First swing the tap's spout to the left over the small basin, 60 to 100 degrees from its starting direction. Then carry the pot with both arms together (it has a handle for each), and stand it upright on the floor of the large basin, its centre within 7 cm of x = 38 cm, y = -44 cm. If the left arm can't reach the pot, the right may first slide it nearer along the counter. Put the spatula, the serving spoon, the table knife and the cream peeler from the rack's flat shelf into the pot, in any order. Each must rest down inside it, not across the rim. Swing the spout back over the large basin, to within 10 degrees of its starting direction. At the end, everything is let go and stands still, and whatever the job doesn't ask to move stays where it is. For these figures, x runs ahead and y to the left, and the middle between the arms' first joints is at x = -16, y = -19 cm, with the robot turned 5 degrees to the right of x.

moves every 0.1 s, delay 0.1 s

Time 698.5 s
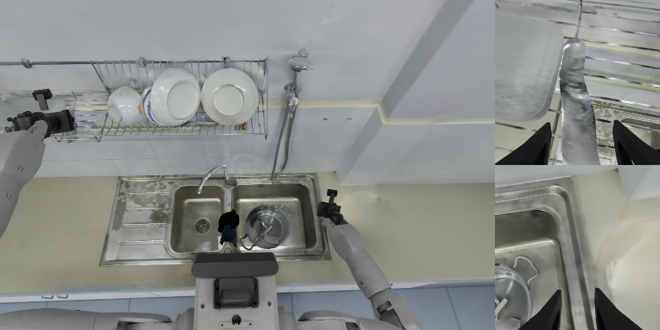C561 R606837375510577563599500485028e633775239 L348701398486574566598500521051e352657254

L500501504
L500499503
hold
hold
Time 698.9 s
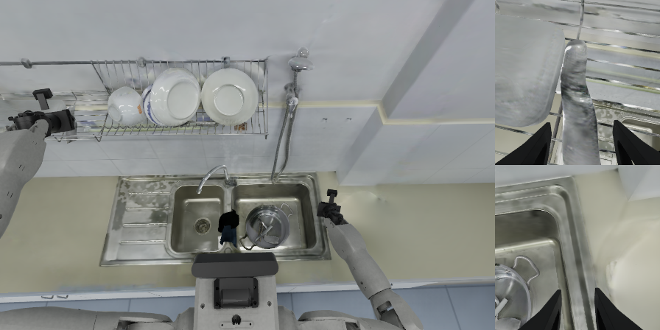C561 R606837375510577563599500485028e633775239 L348701399486574566598500521051e352657255

hold
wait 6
L499508505496499499500
L499516510492497498500
L498523513494498499500
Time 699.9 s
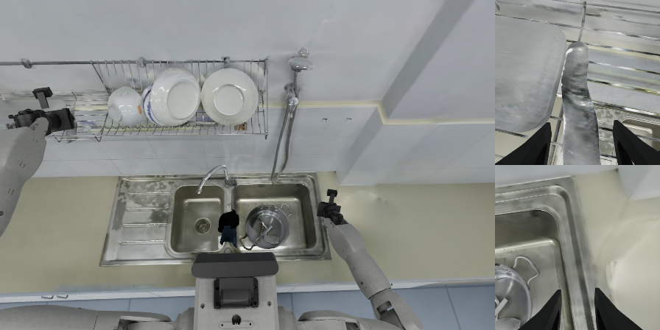C561 R606837375510577563599500485028e633775239 L347702401486575564597499523051e353656257

L498526514497500501500e501511519
L496523510e496516512
L495522506
L494515502499499499460
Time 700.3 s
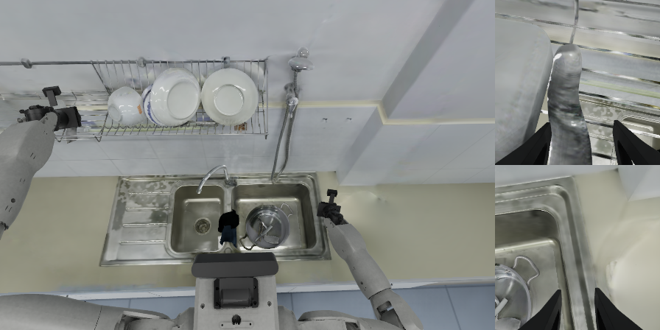C561 R606837375510577563599500485028e633775239 L348709406485578561597501522051e354657265

L497506501500499499460
L500503498499500499464
L501503498499500499484
L501503498
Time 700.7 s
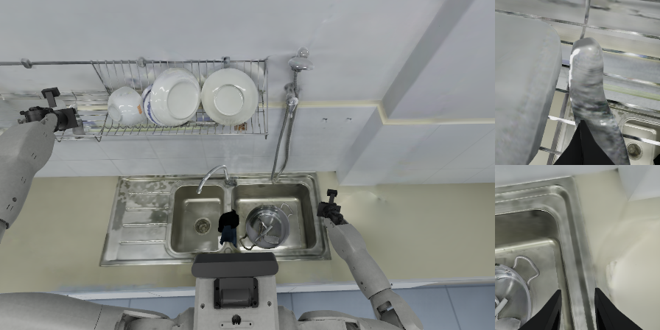C561 R606837375510577563599500485028e633775239 L346710407484577562597501524000e354658266

L501504498
L500503498
L503494504
L505486510
L508476515501501501500e507496513
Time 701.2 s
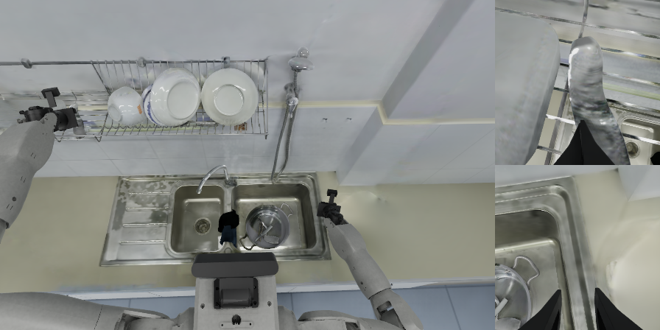C561 R606837375510577563599500485028e633775239 L346710408486579560597499524000e355658267

L510465518503501502500e508496512
L505455510504501502500
L498450501504501502500
L498465499503501501500
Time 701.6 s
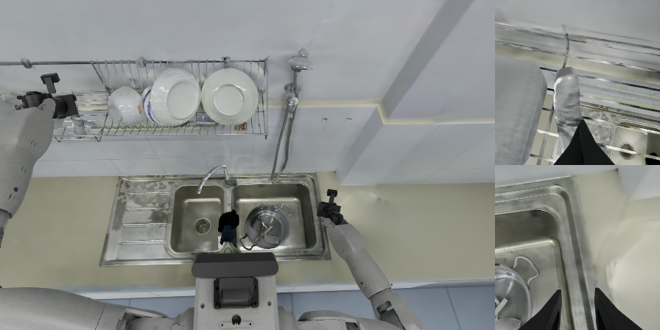C561 R606837375510577563599500485028e633775239 L350698412486577562598500522000e357656270

L498478501503500501500
L500493501
hold
hold
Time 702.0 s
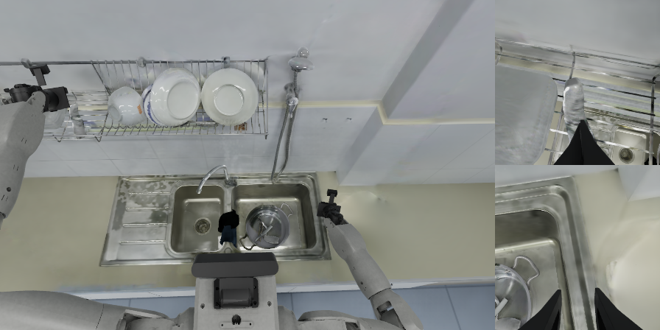C561 R606837375510577563599500485028e633775239 L349689412485575565598500522000e356655266

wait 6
L505503486502499500527
L510506472504499501527
L511504472503500499521
L508500476504499498535
L507501478505498499533
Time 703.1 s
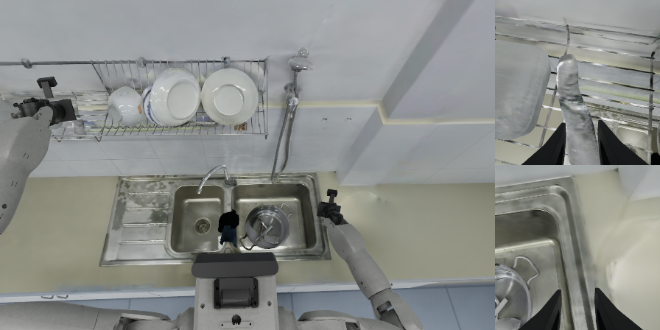C561 R606837375510577563599500485028e633775239 L352694403483573566597502523034e353658260

L513504478504500499519e483524477
L507504485503500499500e487520486
L501507497500499498500
L498508504
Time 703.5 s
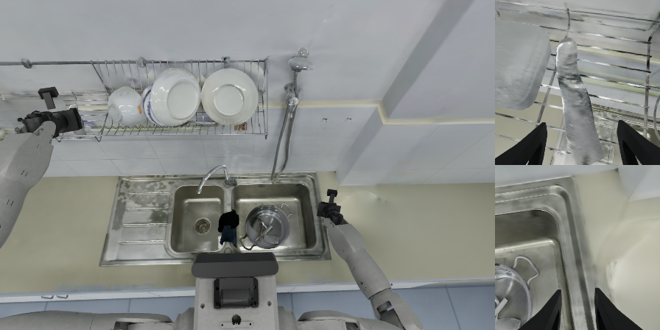C561 R606837375510577563599500485028e633775239 L355696396482571568597501524059e348664253

L498507506499499499500
L499508505498499499500
L498507504
L499505504499499500500e500503506
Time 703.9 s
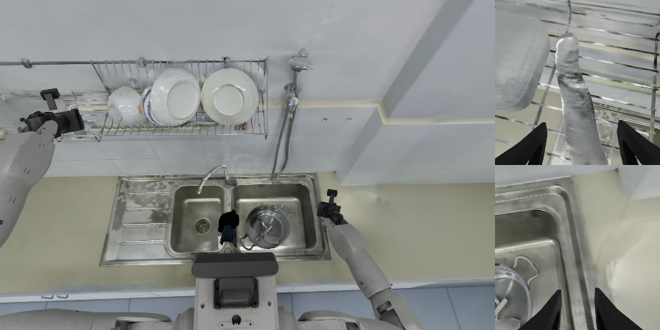C561 R606837375510577563599500485028e633775239 L355699398482573566597501525059e349663254

L499504504499499499500
L498506504
L496507503
L498504501
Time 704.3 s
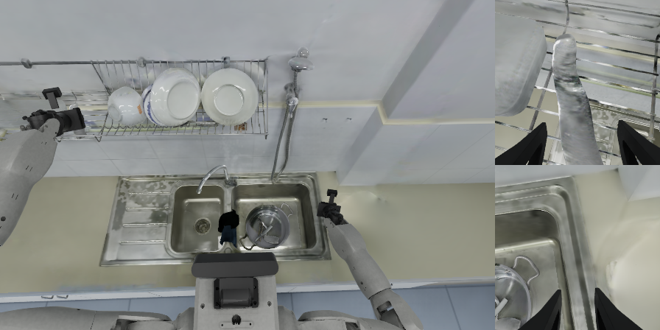C561 R606837375510577563599500485028e633775239 L355701399482573566597501526059e349664256

hold
hold
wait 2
L494506505496502499500
L490514510493504498500
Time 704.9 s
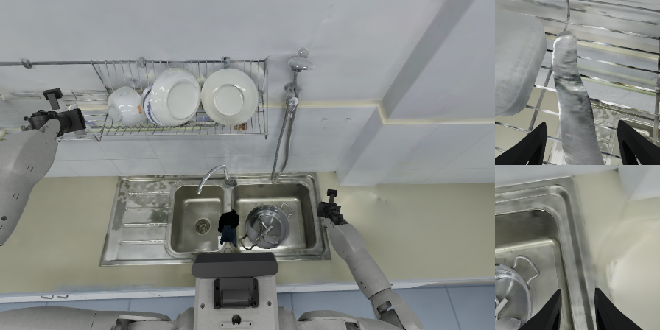C561 R606837375510577563599500485028e633775239 L355702400483574565597500525059e349664257

L489515510494502500500
L496512506
L500511507
L500512510
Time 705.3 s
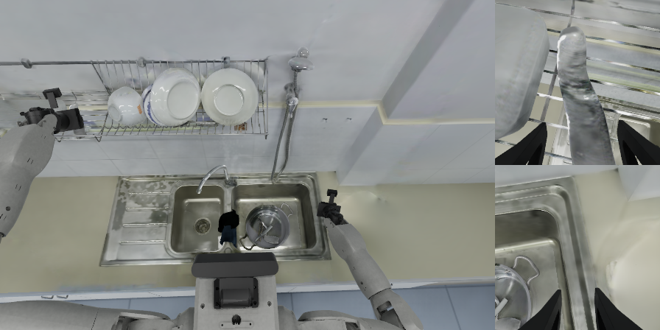C561 R606837375510577563599500485028e633775239 L351707403486578561597500523059e351663262

L498514510
L497515508
L499508505500500501460
L500501503500500501460
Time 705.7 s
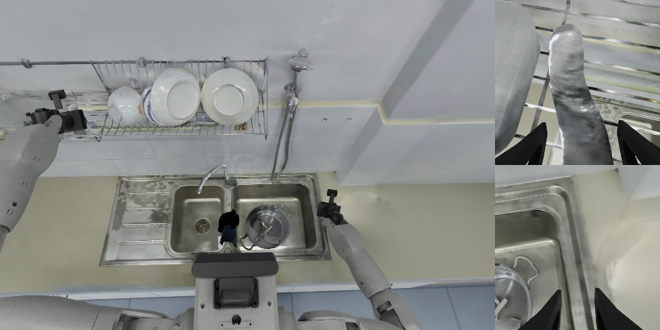C561 R606837375510577563599500485028e633775239 L351712406486578561597500523051e351663265

L501499501500500500460
L501499501500500500461
L501499501500500500461
L500499501500500500461
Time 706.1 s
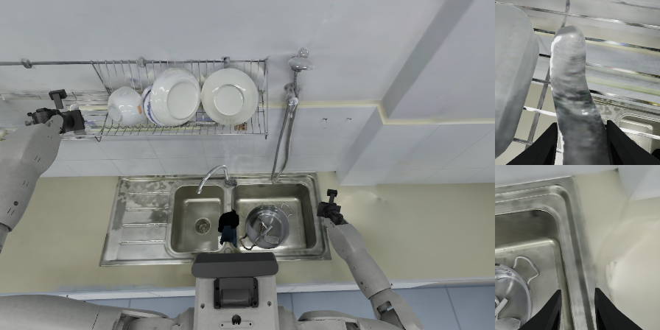C561 R606837375510577563599500485028e633775239 L351712406485578561597501523040e352663266

L500494505
L500489508
L500475508501500500490
L501464506502501500490e504494502
L500452501504501501490e501494495
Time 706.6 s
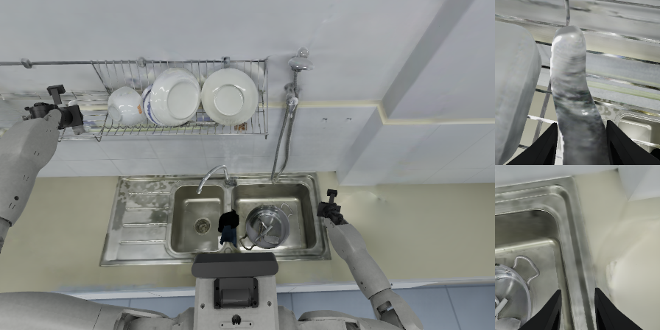C561 R606837375510577563599500485028e633775239 L351706409486579560598500522040e353661267

L499443499506501501490
L498462498505501501490
L497482499
L500498500
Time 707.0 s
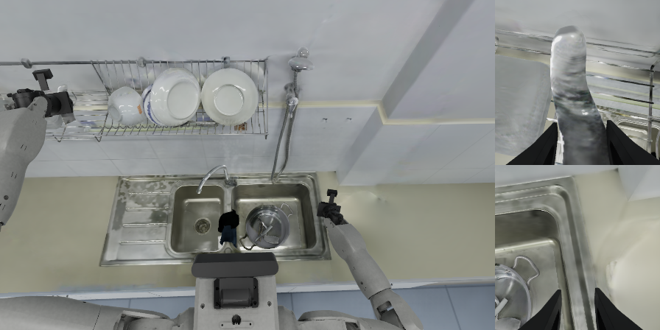C561 R606837375510577563599500485028e633775239 L351690408486575565598500521040e354659265

L500503500
L500503500
L500502500
hold
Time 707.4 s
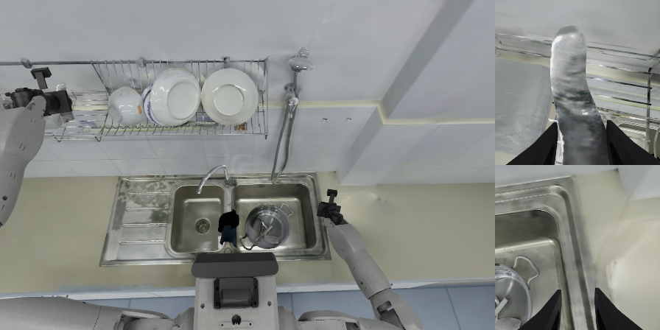C561 R606837375510577563599500485028e633775239 L351689408486574565598500521040e354659264

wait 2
L504499486502507502490
L508497472504515505490
L509495462505518504490
L507489462507518504490e481522456
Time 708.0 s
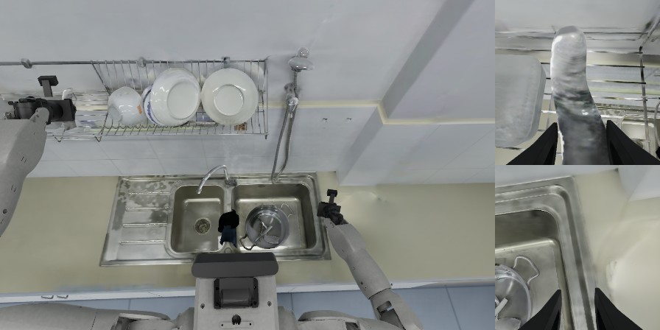C561 R606837375510577563599500485028e633775239 L354692400493573568600506504040e349664257

L511490463507519504490e485519457
L515489460507522506490e486521455
L525490455509524506490e484529452
L527493450510525505490e485532447
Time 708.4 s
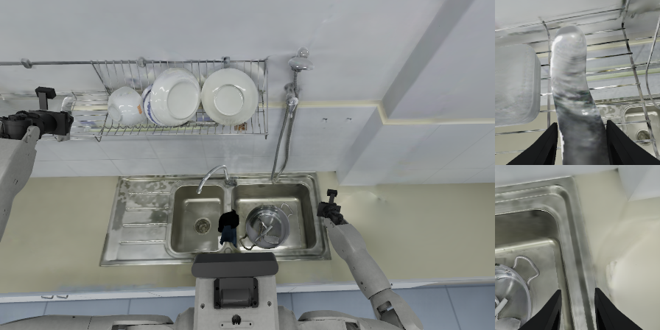C561 R606837375510577563599500485028e633775239 L356691392501569572599510490040e345670246

L527498453508522505490e489523450
L534504449508522502490e491518445
L542507445509522500490e495508439
L546509441510521499490e500499433
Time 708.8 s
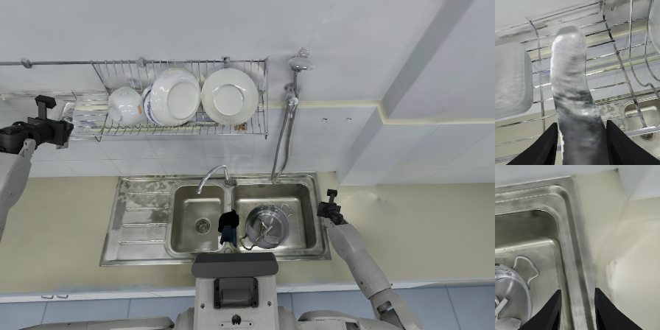C561 R606837375510577563599500485028e633775239 L358692386505567574598512482040e343673239

L551514438510521498490e503494430
L545513444509518498490e504491437
L548515441509517497490e506490435
L549517440509516496490e508491434
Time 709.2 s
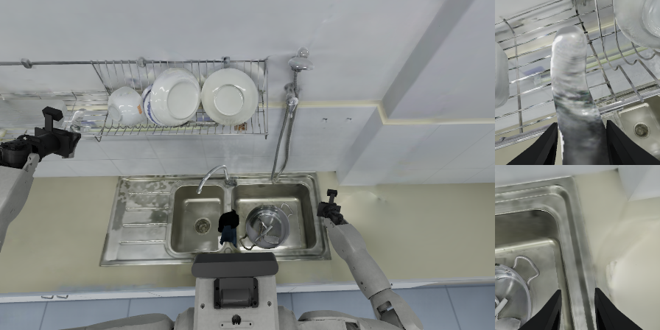C561 R606837375510577563599500485028e633775239 L365695379513564576596512473040e343672231

L551521439509516495490e508493436
L552525440509515493490e509495438
L552527442509514493490e509497442
L550529447508513493490e508499449
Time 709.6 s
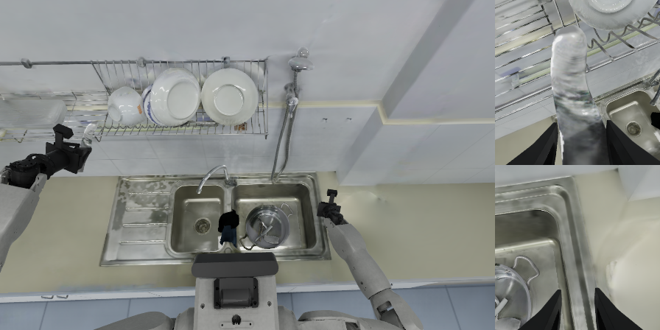C561 R606837375510577563599500485028e633775239 L374701369523560577592512464040e345670220

L547531453507511493490e507501458
L542530461506509494490e506502468
L533529474504505495490e503504482
L523522488504502497490
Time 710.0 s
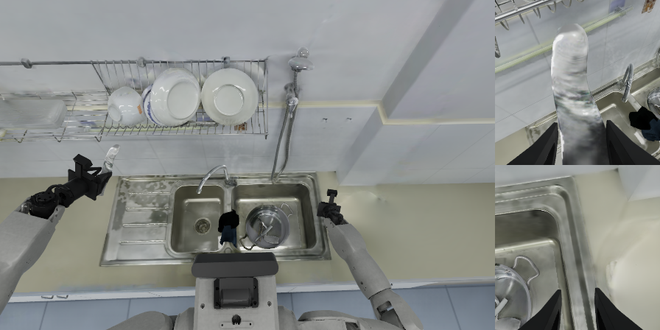C561 R606837375510577563599500485028e633775239 L392717353538552576587506452040e347671208

L516522495503501499490
L516528495501501499490
L518531495501501498490
L520532495501502497490
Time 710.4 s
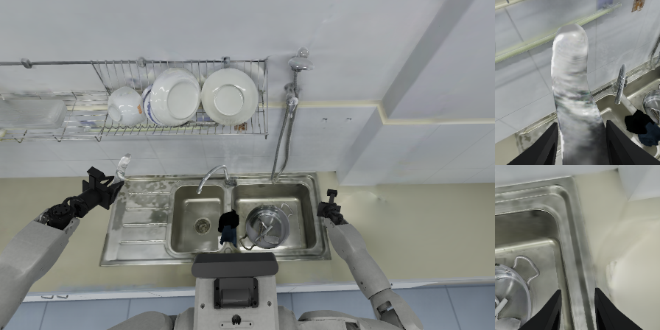C561 R606837375510577563599500485028e633775239 L397726352539548579588507452040e346673208

L518533496501502497490
L518532497501502497490
L518532496501502498490
L519533496501502498490
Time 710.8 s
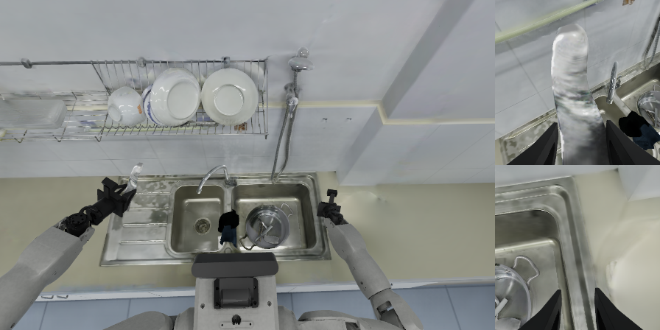C561 R606837375510577563599500485028e633775239 L404739350542545578587505450040e344678212

L520533496501501497490
L520533496501501497490
L521532496501502497490
L522531498501502497490
